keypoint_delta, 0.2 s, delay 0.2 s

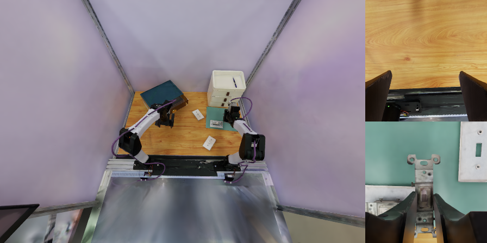R 371 859 538, 7 68 73, 100 0 -10, 22. L -136 808 432, 2 97 24, 100 0 -9, 85. Camera 954, 0 86 50, 100 0 0

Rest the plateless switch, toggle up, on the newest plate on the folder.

R553494535513490507485491510 L500500500504500500495500500
